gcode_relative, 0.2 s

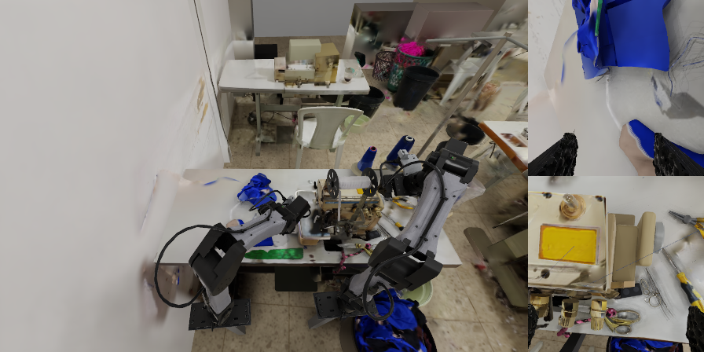R 271 -386 306, 45 1 -89, -2 -100 -2, 94. L 325 41 128, 68 36 -64, -48 -44 -76, 48. Camera -115 58 895, 63 -3 -78, -7 -100 -2

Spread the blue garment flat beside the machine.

T2 G91 G1 X19.1 Y-1.4 Z-0.5 A0.4 B1.9 C-3.6 S56.1
